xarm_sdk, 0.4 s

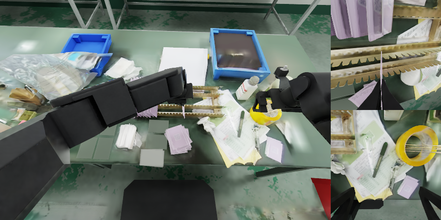R 479 -344 171, 17 0 -99, 0 -100 0, 99. L 550 -49 89, -1 -25 -97, -3 -97 25, 1. Base. Camera 217 24 618, 50 0 -87, 0 -100 0
right.set_servo_cartesian([479.1, -343.5, 170.8, 179.7, -9.8, 0.0])
right.set_gripper_position(845)
left.set_servo_cartesian([550.0, -49.4, 89.4, 165.3, 0.0, -1.8])
left.set_gripper_position(5)
base.move(0.0, 0.0, 0.0)

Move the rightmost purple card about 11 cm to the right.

left.set_servo_cartesian([548.8, -50.4, 85.2, 165.3, 0.2, -1.8])
left.set_gripper_position(0)
